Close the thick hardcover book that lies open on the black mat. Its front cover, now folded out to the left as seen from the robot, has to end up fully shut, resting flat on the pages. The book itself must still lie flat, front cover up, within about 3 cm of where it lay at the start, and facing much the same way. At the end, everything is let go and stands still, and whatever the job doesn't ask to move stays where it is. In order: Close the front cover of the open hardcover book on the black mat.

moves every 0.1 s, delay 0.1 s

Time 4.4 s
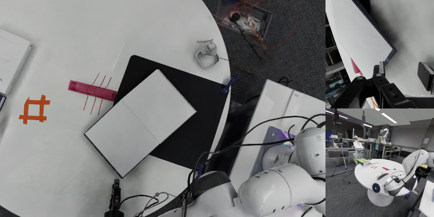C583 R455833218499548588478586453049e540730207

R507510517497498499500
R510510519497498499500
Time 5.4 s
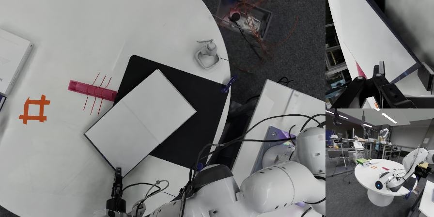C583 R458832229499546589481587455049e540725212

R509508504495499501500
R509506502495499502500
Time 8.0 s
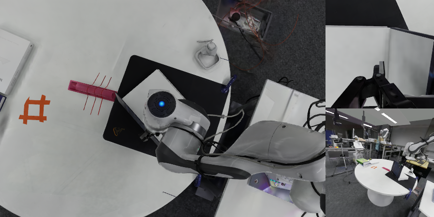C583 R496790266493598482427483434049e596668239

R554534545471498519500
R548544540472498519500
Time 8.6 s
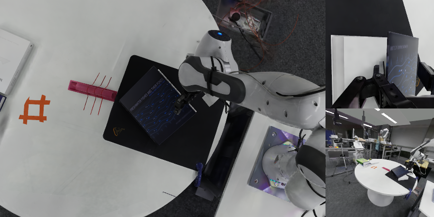C583 R518808285472578444441440446050e591673256

R503544514490501507500
R499533510494502505500
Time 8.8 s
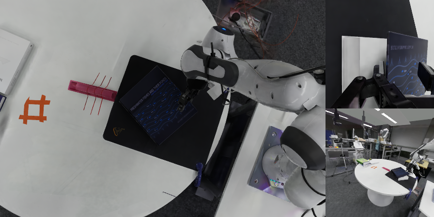C583 R521816287469573439445434449050e586677264

R498524507496503503500
R501513508497503502500
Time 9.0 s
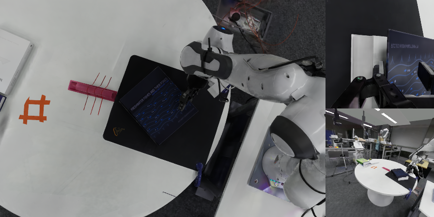C583 R521822288469571436447432450050e583681268

R505506511497504502500
R509506514499504501500
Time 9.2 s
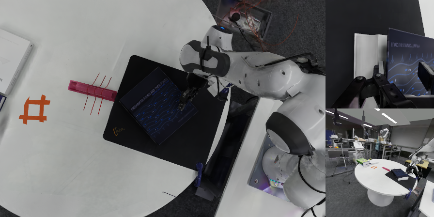C583 R521823288469569435448430451049e582683270

R513507517499504501500
R517505518499504500500
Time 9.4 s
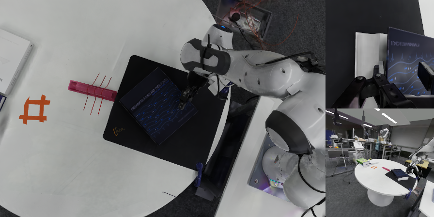C583 R521823290468569435448430451049e582683271

R519502518499504500500
R519491515501503497500
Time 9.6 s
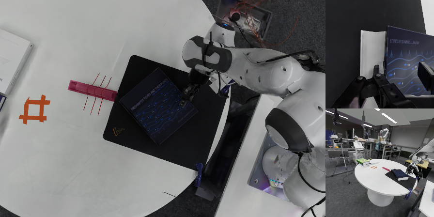C583 R523824292467569436448430452049e582683272

R518479512503502495500
R515463509506502491500
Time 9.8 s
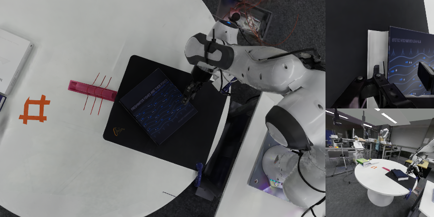C583 R525824294467570436448430451049e583683272

R512448505508503488500
R510440501509504487500
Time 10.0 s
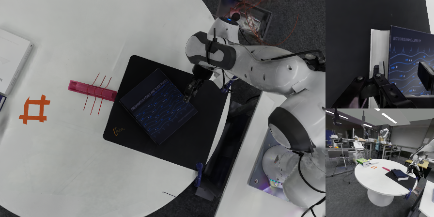C583 R526820297470572438446433448049e585681270

R510439495510504487500
R512450491508505489500
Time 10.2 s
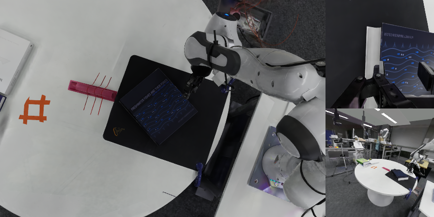C583 R525812299474577442443439445049e588677265

R514461490506505490500
R516478491503505493500
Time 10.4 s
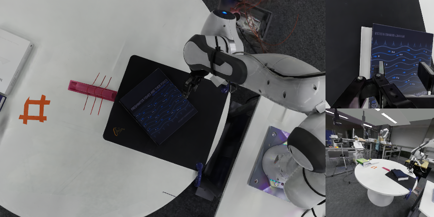C583 R525804298477581445441444442049e592674260

R516490493501505495500
R515497494500505496500
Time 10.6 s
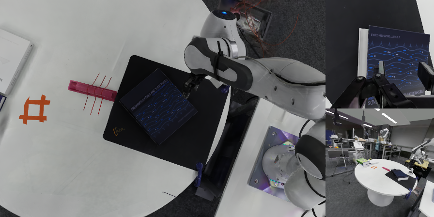C583 R525800298479582447439446441049e594672257

R514500495500504496500
R513500495500504496500
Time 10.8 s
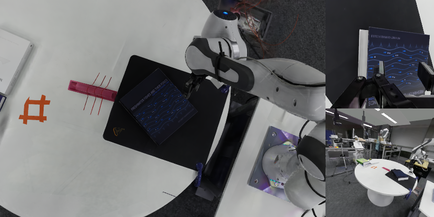C583 R526800298479582447439447441049e594672256

R511499495500504496500
R509498496500504498500
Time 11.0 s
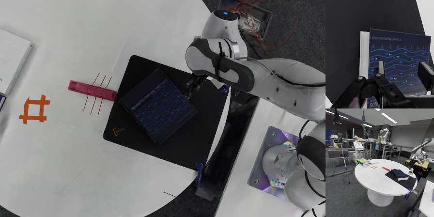C583 R527801297480582447438447442049e595671256

R506498497501503499500
R504498499
